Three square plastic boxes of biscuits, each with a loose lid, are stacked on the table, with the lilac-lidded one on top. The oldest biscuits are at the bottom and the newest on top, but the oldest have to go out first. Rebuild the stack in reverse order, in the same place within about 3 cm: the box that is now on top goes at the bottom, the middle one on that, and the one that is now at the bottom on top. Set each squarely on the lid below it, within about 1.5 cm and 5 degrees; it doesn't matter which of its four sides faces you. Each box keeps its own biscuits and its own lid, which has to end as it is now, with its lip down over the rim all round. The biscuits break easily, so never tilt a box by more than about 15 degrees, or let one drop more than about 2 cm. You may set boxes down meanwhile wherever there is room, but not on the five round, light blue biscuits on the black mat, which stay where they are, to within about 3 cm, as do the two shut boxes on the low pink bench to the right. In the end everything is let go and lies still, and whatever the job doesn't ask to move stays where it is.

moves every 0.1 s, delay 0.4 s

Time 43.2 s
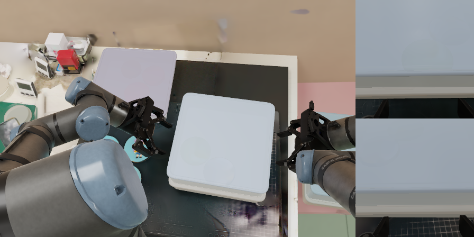C559 R551726351432572514519500598087 L476726360568572487480501402087

R489503500 L512503499
R489503500 L511503499
R491502500 L509502499
R493501500 L507501499
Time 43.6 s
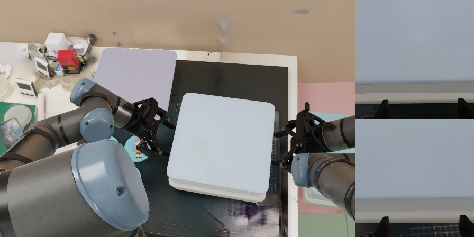C559 R548727352432572514519500598087 L479727360568572487480501402087

R495500500 L505500499
R497499500 L504499499
R498498500 L503498499
R498497500 L502497499
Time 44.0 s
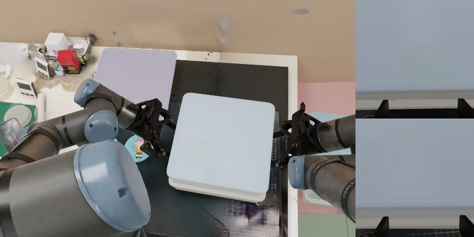C559 R546728352432572514519499598087 L481728360568572487480501402087

R498496500 L502496499
R498495500 L502495499
R498495501 L502495499
R498494501 L503494500
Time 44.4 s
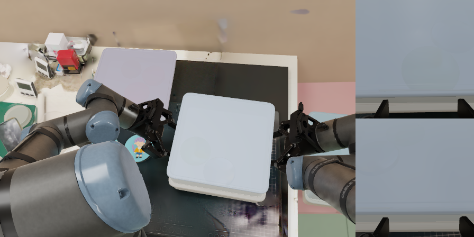C559 R545728352432572514519500598087 L482727360568572487480501402087

R498493501 L503494500
R497492501 L503492500
R497490501 L503491500
R497492501 L503492499
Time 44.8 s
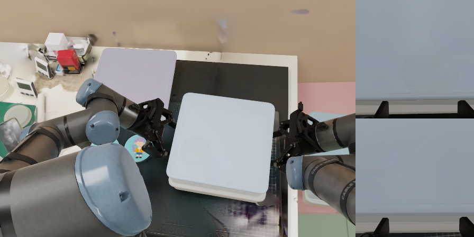C559 R545727352432572514520500598087 L482727360568572487480501402087

R497493501 L503494499
R497495500 L503496499
R498496500 L503497499
R498496500 L503498499
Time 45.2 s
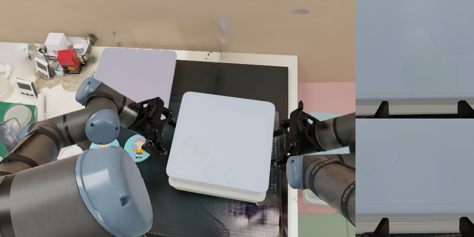C559 R545726352432572514520500598087 L482725360568573487480501402087

R498497500 L503498499
R498497501 L503499499
R498497501 L503499499
R498497501 L503499499
R498497501 L503499499
R498497501 L503499499
R498497500 L503499499
R496491502 L501492500
R494484503 L500486502
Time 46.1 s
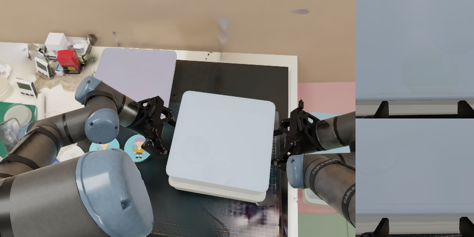C559 R545725352432572514520500598087 L482724360568573487480501402088

R490483507 L495484505
R487483510 L491484508
R487486510 L491487508
R485490512500499500500 L489491510
R484493514 L487494511
R482495515 L485497512
R481497516 L484498513
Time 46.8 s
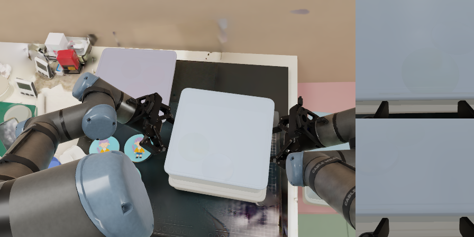C559 R543722354432572514520500598087 L481721361568573487480501402088

R480498517 L483499514
R479498517500499501500 L483499514
R479498518 L483500514
R480498517 L484500513499499500500
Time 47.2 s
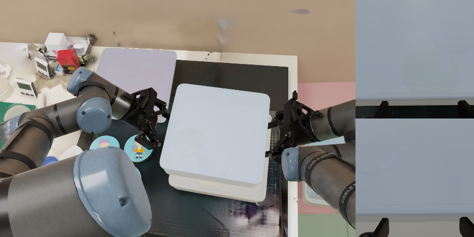C559 R540720357432573513519500598087 L477720364568573487481501402088

R480498517 L484500513
R479498517501499500500 L484500513
R479498517 L484500514
R479498517 L484500514
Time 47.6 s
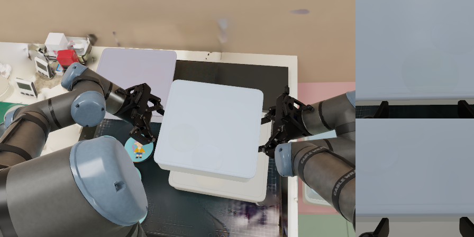C559 R536720361432572513519501598087 L473720368568573488481501402088

R479498517 L484500514
R478497517501498501500 L484500514
R478497518 L483500514
R479497517 L484500513
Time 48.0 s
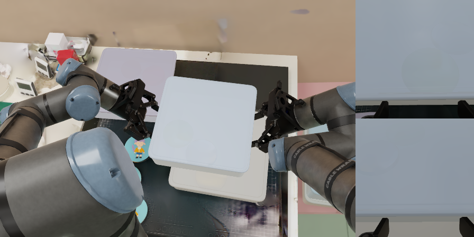C559 R532720365432573512518500598087 L469720372568573488482501402088

R479498517 L484500513500499499500
R479498516 L484500514
R479498516 L484500514
R479498517 L484500514
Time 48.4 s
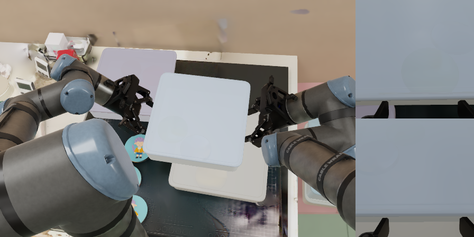C559 R528720369432572512518500598087 L464720376568573488482500402088

R479498517 L484499515
R478498517 L483499514
R478498517 L483499514
R479498516500499500500 L484500513
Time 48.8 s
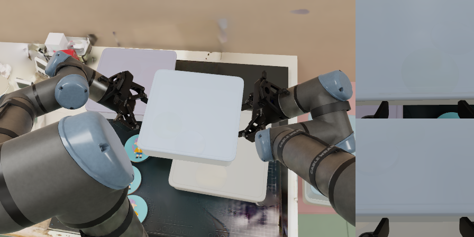C559 R523720373432572512517500599087 L460720379568572488483501402088

R479498516 L484500513
R479498517 L484500513
R479498517 L484500514
R479498517 L484500514500499500500
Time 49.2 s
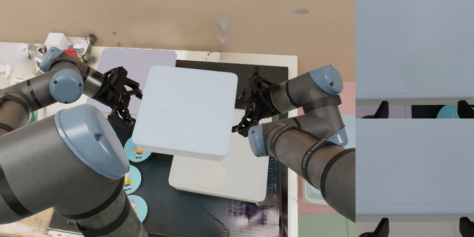C559 R519720377432572512517500599087 L456720383568572489483501401088

R479498517500499500500 L484500514
R479498517 L484500514
R478498517 L484500514
R479498516501499501500 L485500513
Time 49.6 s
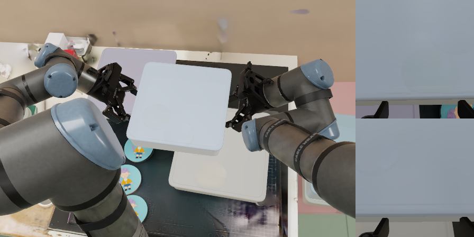C559 R515720381432572511517500599087 L452720387568572489483501401088

R479498516 L485500513
R479498516 L485500513
R479498516501498501500 L484500513
R478498517 L484500514
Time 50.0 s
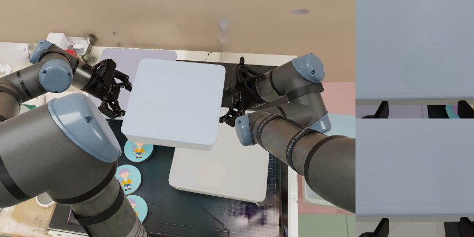C559 R511720385432573511516500599087 L447720391568573490484501401088

R478498517 L484500514499499499500
R478498517 L484500514
R478498516 L484500514
R479498515 L485500513
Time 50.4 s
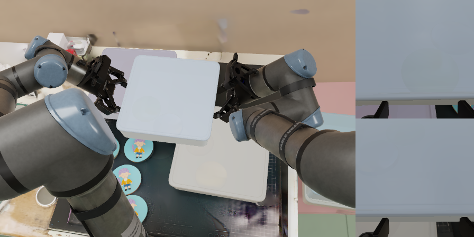C559 R507720389432572511515500599087 L443720394568573490484501401088

R479498515 L485500514
R479498516 L485500514
R478498516 L484500514
R478498516 L484500514
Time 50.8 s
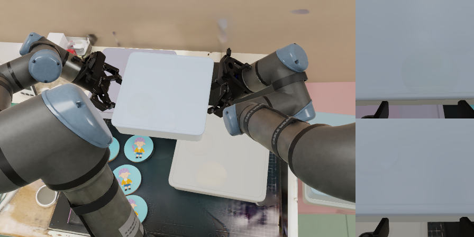C559 R502720393432572510515500599087 L439720398568572490485501401088

R478498516500499500500 L484500514
R478498516 L484501514
R478498517 L484501514
R479498516 L485501513500499500500
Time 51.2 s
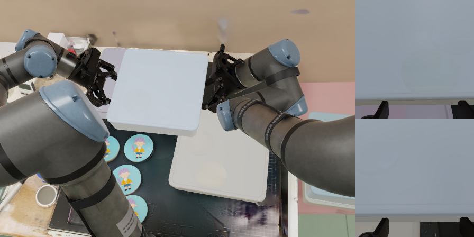C559 R498720397432572510515500599087 L435720402568572490485501401088

R479498516 L485500513
R479498516500499501500 L485500513
R478498516 L485500513
R478498516 L484500514
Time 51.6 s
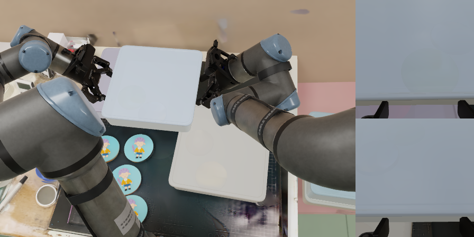C559 R494720402432572510514500599087 L431720406568572490485501401088

R478498516500498500500 L484500514
R478498516 L484500514
R478498516 L484500514
R479498515 L485500513
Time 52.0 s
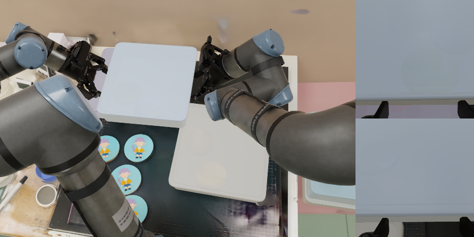C559 R490721406432572509514500599087 L427720409568573491486501401088

R478498515 L485501513
R478498515 L485501514499499499500
R478499516 L485501514
R478499516 L485501514
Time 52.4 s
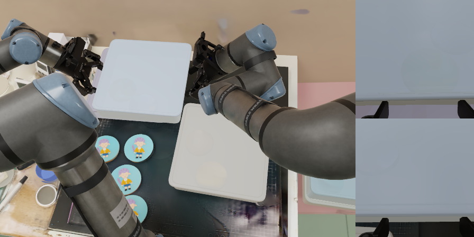C559 R486720410432573508513500599087 L422720413568573491487501401088

R478499516 L485501514
R479499515 L486501513
R480498514501499501500 L487501512
R481498513 L488501511
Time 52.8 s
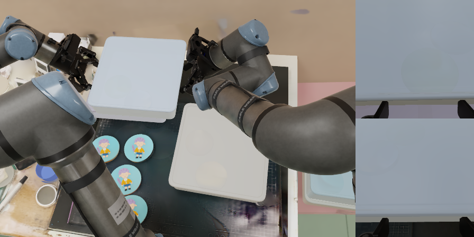C559 R481721414432573508512500599087 L418720417568573492487501401088

R483498512 L490501510
R486498509 L493500507
R487500507 L494502506
R488501506 L495503505
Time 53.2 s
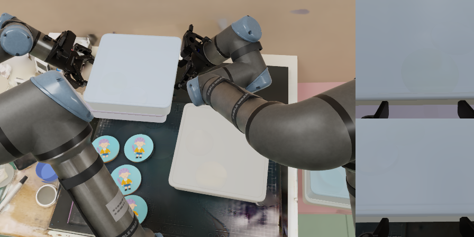C559 R477721417432573508512500599087 L414720420568572492488501401088

R488502506 L495504505
R489502506 L496505505
R489502506 L496505504
R491503504 L498505503
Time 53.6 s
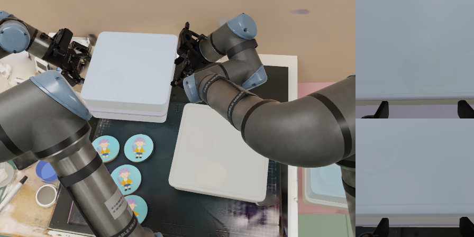C559 R475721420431572508512500599087 L412720423568572492488501401088

R493504503 L500506502
R494504501 L501506501
R495504501 L502506500
R495503501 L502506500
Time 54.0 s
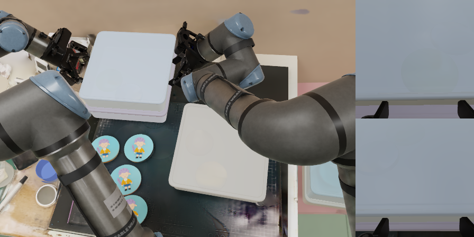C559 R473722421431572508512500599087 L410721424568572492488501401088

R495503500 L502506499
R495502500 L502506499
R495502500 L503506499
R496501500 L503505499
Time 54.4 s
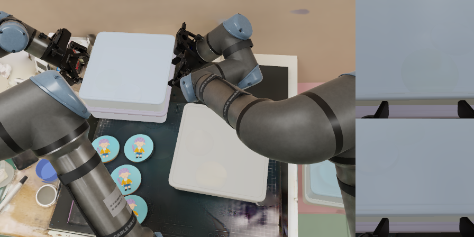C559 R473724422432572508512500599087 L410723424568572492488500401088

R496501500 L503505499
R496501500 L503504499
R496502500 L503505499
R496502500 L503505499
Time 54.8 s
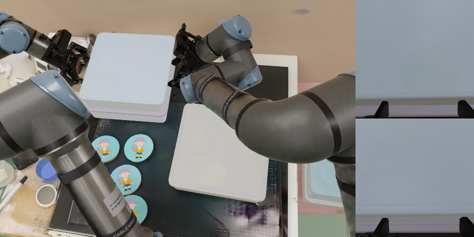C559 R473725422432572508512500599087 L409724425568572492488501401088

R496501500 L503505499
R496501500 L504505499
R496501499 L504505499
R496502499 L504505498
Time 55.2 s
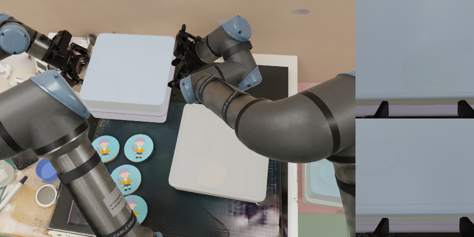C559 R473726422432572508512500599087 L409725425568572492488501401088

R496502499 L504504498
R496501499 L504503498
R497501499 L504502498
R497500499 L504501499
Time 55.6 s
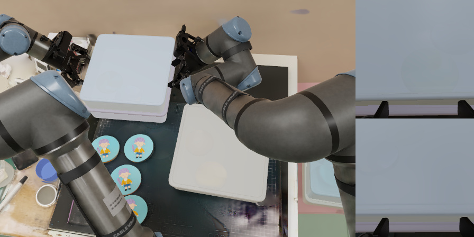C559 R472726422431572508512500599087 L409726425568573492488501401088

R497500499 L504501499
R497499499 L504501499
R497499499 L504501499
R497499499 L504501499
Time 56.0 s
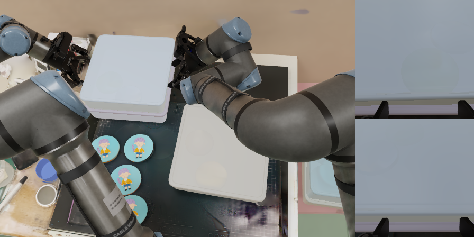C559 R472727422431572508512500599087 L409726425568572492488500401088

R497499499 L504501499
R497499499 L504500499
R497499499 L504500499
R497499499 L504500499
R505497497 L496497495
R512494494 L489494492
R533488487 L476481479
R552482480 L464468469
R572481469 L465449452501501500500
R584482458500501500500 L472435438
R591485449 L499437427
R594487442500502500500 L523442420500502500500
R596490438 L550458420
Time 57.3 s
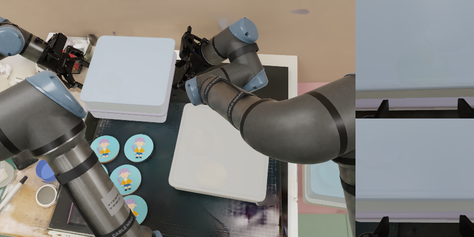C559 R481724418431572508511500599087 L404722420569572491487500401087

R596491435500503500500 L569472421500502500500
R596492434 L583486426
R596493434 L591496429501502501500
R596493433500502500500 L597504433500502501500
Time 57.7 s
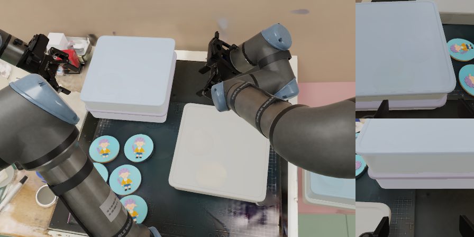C559 R502721405431572508512500599087 L403707402569572491486500401087

R596493433501502500500 L599508435500503501500
R595494433501502500500 L600516438
R595495432501503500500 L600522441
R590504430 L597537449500502500500
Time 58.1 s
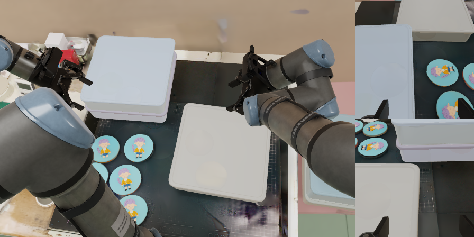C559 R525719389432572510514500599087 L422704384569572490485500401087

R586513427 L594549456
R559535433500502500500 L583565469500502500500
R533555439 L574577480
R504561453500502501500 L560577488501502500500
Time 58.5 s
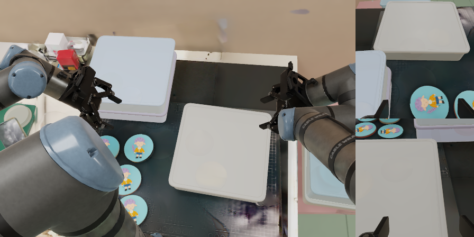C559 R547718372432572511516500599087 L446708369568572488483500402087

R484562464 L550574494
R476549476 L537560497
R473536484 L528547498
R479522491 L518531499
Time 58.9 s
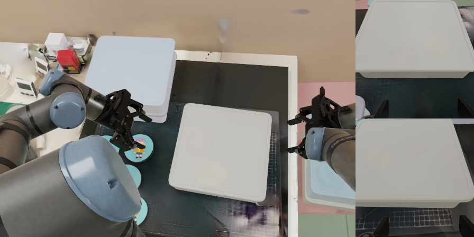C559 R560727357432572512518500598087 L465724362568572487481500402087

R486512495 L511518499
R492506497 L506510499
R496503499 L503505499
R498501499 L502502499
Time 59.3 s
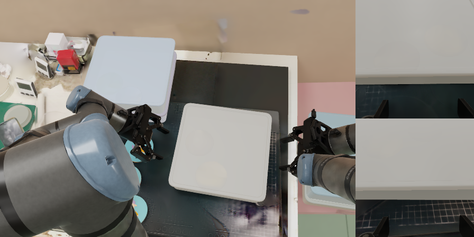C559 R554739351432572513519500598087 L473738361568572487480501402087

hold
hold
hold
hold
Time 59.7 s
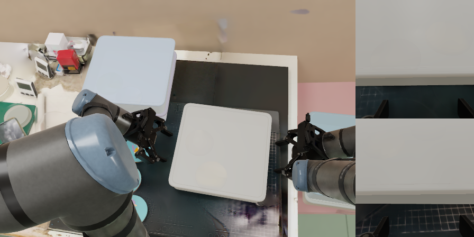C559 R552740351432572513519500598087 L475740360568572487480501402087

hold
R497502501 L503502500
R493503501 L506503500
R490505501 L510504500
R488506501 L512505500
R487506501 L512505499
R487505501 L512505499
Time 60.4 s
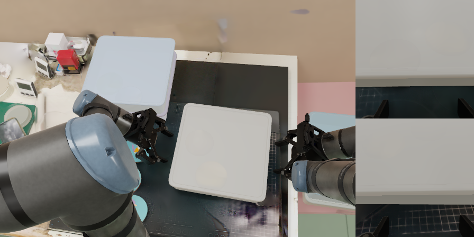C559 R552740351432572513519500598087 L475740360568572487480501402087

R488504501 L512504499
R488503501 L511503499
R489502501 L511503499
R491502501 L509502500
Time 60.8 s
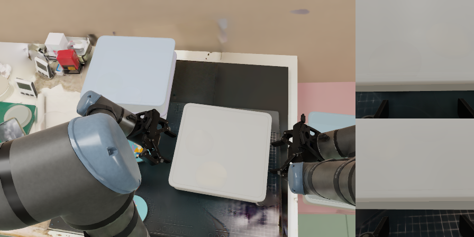C559 R549742351432572513519500598087 L478741360568572487480501402087

R493501501 L507501500
R495500501 L504500500
R497499501 L503499500
R498498500 L502498500
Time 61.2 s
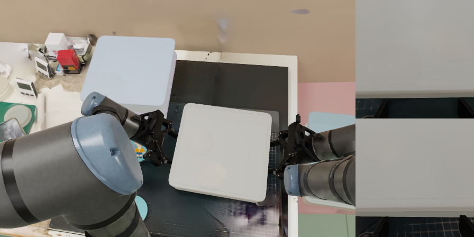C559 R546742351432572513519500598087 L481742360568572487480501402087

R499497500 L502497500
R499496500 L501496500
R499496500 L502495500
R498495500 L502495500
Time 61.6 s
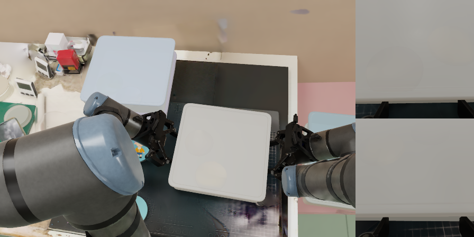C559 R545742352432572513519500598087 L482742360568572487480501402087

R498495500 L502494500
R497494500 L502494500
R497492500 L502492500
R497491500 L502491500
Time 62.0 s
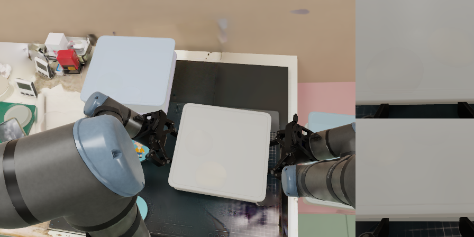C559 R545742352432572513519500598087 L482741359568572487480501402087

R497492500 L502493500
R497493500 L502494500
R498495500 L502496500
R498496501 L502497500
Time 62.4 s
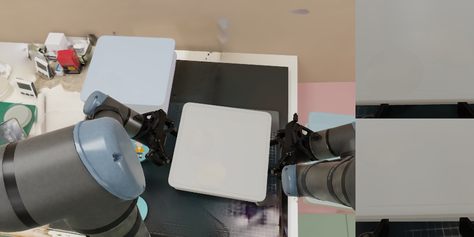C559 R545741352432572513519500598087 L482740359568573487480501402087

R498497501 L502498500
R498497501 L502498500
R498497501 L502498500
R498497501 L502498500
